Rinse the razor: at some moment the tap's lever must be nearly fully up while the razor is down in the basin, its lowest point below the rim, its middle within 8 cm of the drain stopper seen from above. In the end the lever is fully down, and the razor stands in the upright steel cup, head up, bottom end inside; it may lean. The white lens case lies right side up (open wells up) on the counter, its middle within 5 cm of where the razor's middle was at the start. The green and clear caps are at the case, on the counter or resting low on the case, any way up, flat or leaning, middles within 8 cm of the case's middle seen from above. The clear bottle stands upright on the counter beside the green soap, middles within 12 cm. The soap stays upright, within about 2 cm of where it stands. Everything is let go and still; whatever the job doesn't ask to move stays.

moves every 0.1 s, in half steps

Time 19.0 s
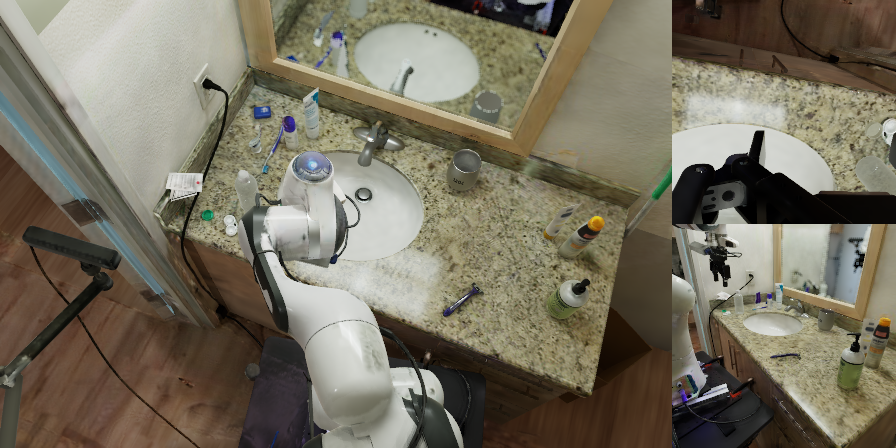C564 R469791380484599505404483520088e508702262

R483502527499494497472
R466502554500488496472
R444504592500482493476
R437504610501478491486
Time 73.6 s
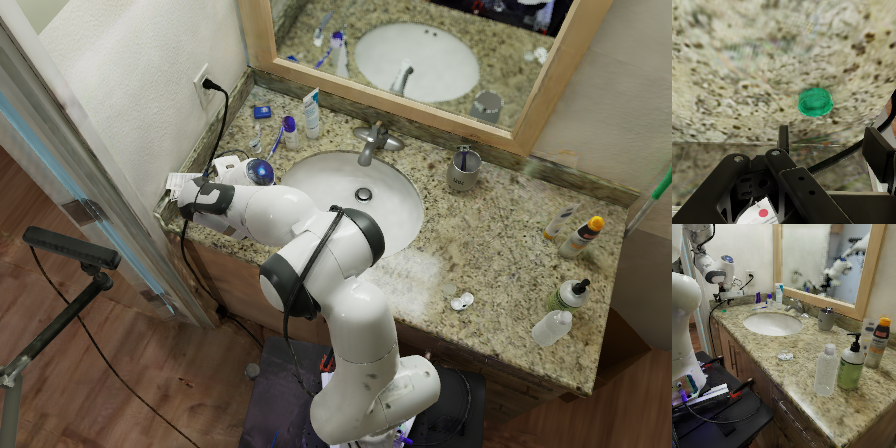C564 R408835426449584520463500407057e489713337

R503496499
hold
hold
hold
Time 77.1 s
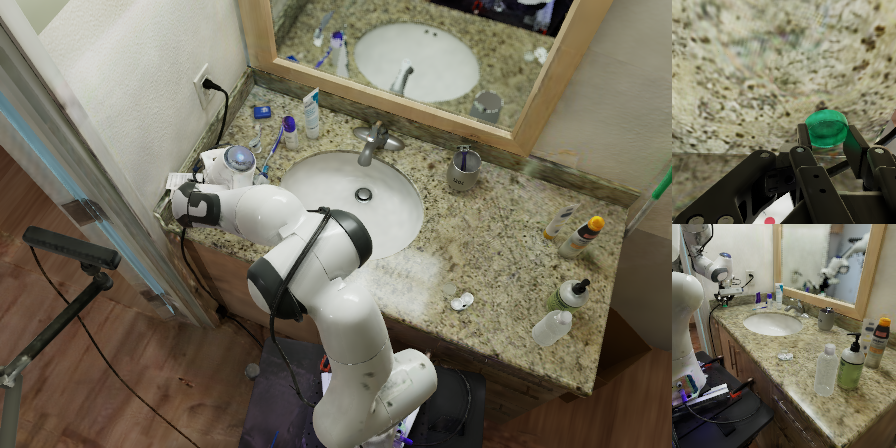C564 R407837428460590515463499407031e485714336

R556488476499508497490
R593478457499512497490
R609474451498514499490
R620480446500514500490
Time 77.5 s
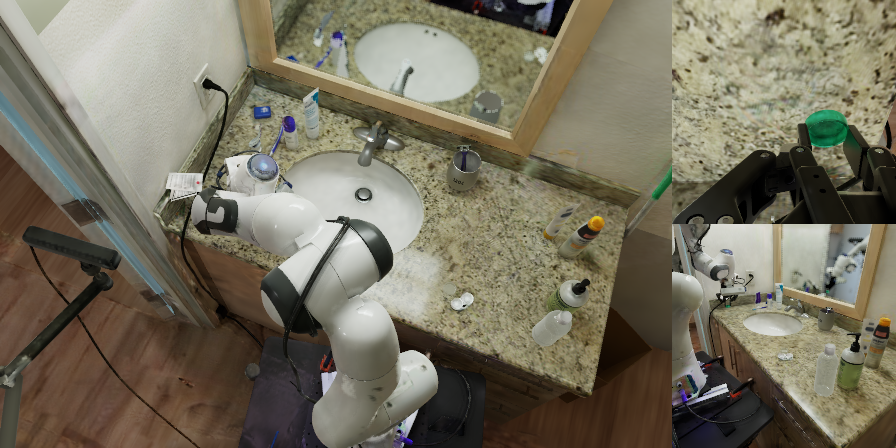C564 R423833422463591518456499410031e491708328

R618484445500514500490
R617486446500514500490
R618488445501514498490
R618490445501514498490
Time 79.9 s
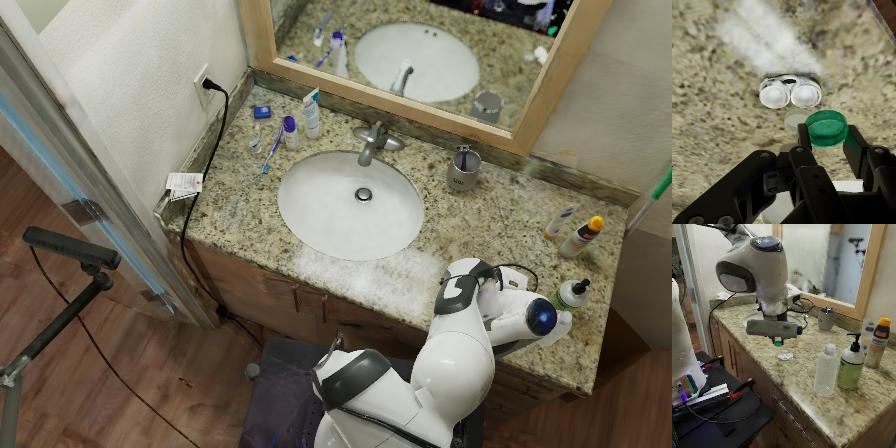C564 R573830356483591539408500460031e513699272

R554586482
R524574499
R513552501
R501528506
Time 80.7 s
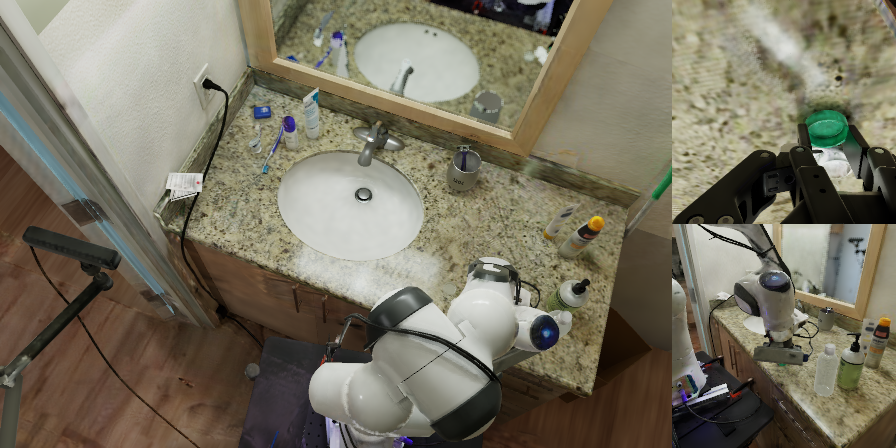C564 R578846355483591539408499460031e527697292

R503498499501502498516
R500498500501500498516
R498500499500500500508
hold
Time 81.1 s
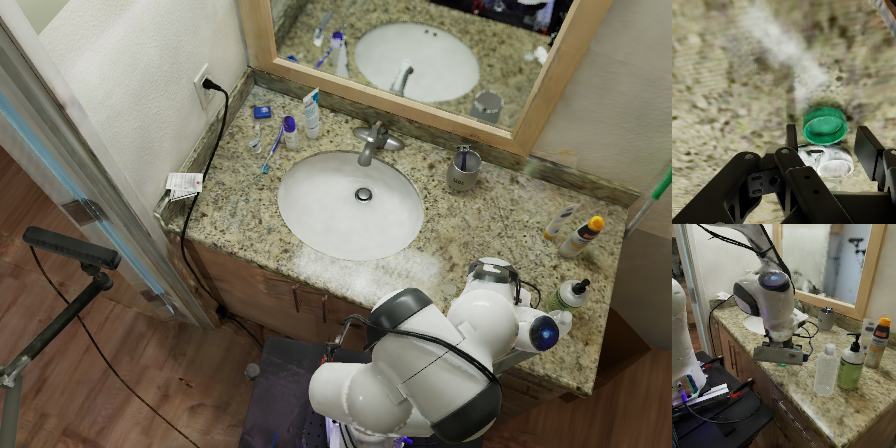C564 R578846355483591539408500461046e527697292

hold
hold
hold
R504472490500500500540
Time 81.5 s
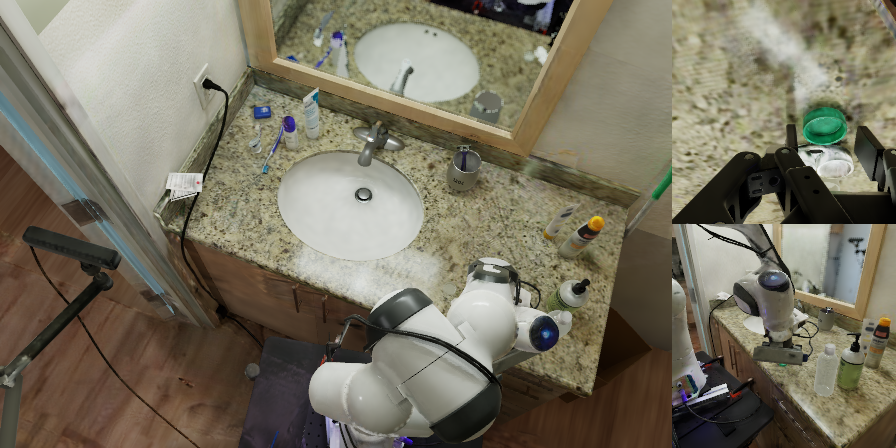C564 R578846355483591539408500461049e525697289

R508446484500500500540
R505408484502500501538
R498396489500500500528
R497408498497498501519
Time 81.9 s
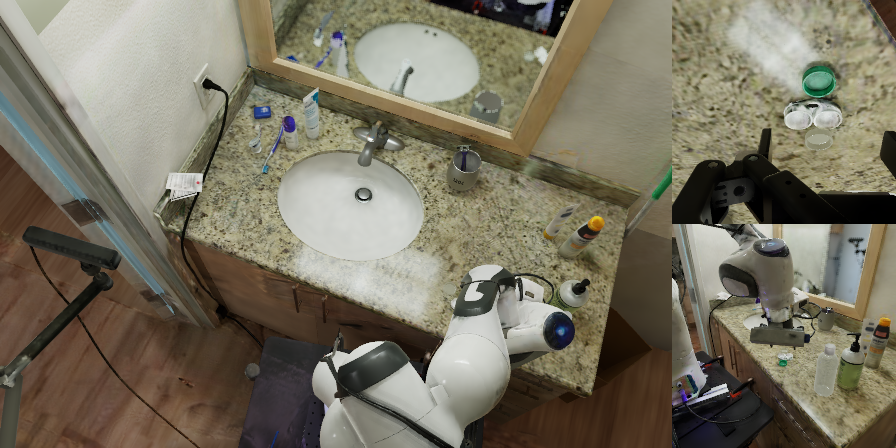C564 R579827353484590540408501461084e514699272

R497426498497500501509
R499466497
R499490497
R497506498
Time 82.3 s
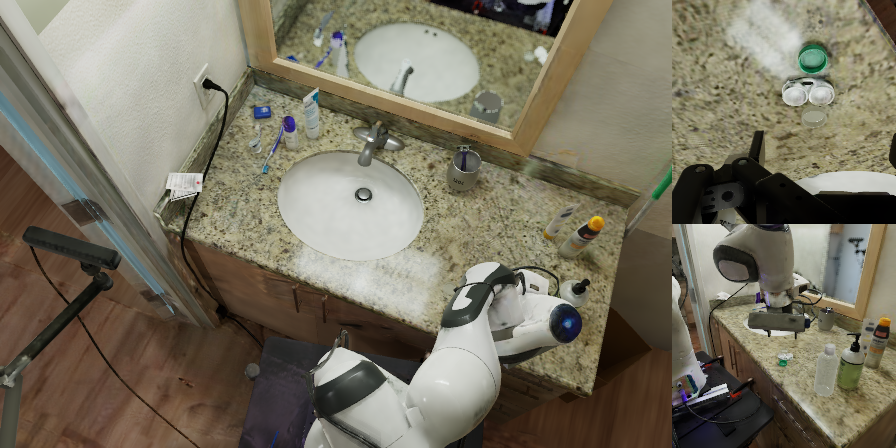C564 R579820353484590539408500461088e507701266

R501504498
hold
hold
hold
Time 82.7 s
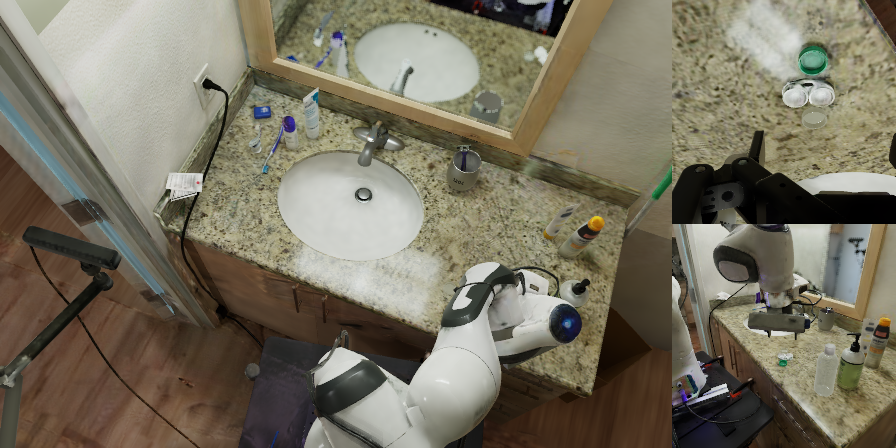C564 R579820352484590539408500461088e507700267

hold
hold
hold
hold
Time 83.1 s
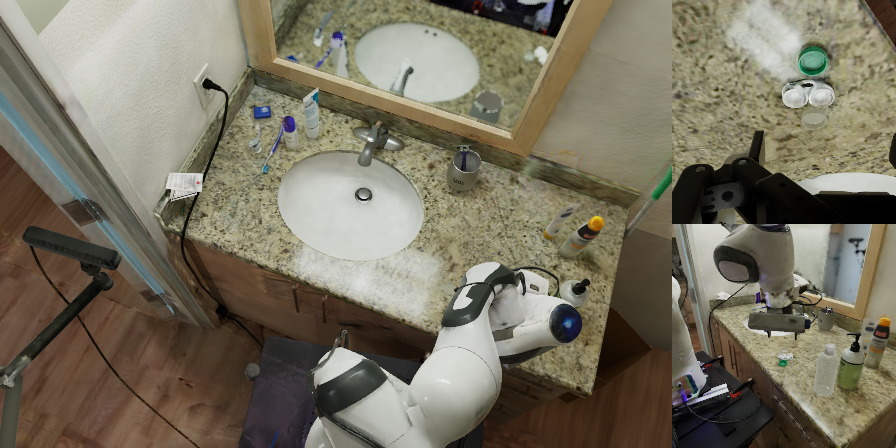C564 R579821352484591539408500461088e508700267

hold
hold
hold
hold
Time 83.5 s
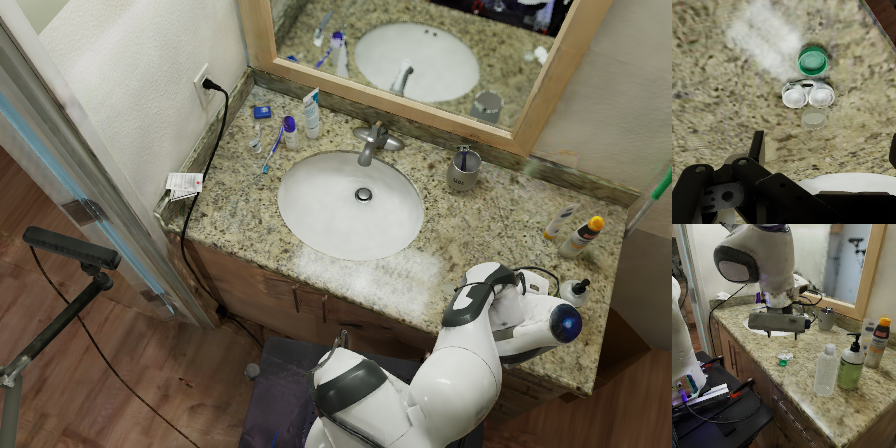C564 R579821352484591539408500461088e508700267

done
